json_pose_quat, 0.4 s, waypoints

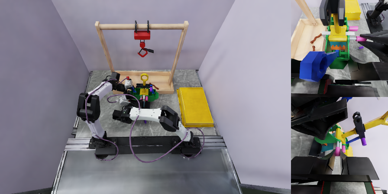R 260 37 194, 96 -25 -15, -2 -58 81, 16. L 344 78 168, -4 -94 -34, -100 5 -1, 70. Camera -184 0 968, 53 -1 -85, -1 -100 0
{"right": {"position": [0.260, 0.037, 0.194], "rotation": [0.372, 0.711, 0.265, 0.535], "gripper": 0.016}, "left": {"position": [0.344, 0.078, 0.168], "rotation": [0.413, 0.564, -0.594, 0.398], "gripper": 0.070}}

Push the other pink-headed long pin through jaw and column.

{"right": {"position": [0.269, 0.038, 0.195], "rotation": [0.368, 0.715, 0.255, 0.537], "gripper": 0.000}, "left": {"position": [0.344, 0.078, 0.169], "gripper": 0.028}}
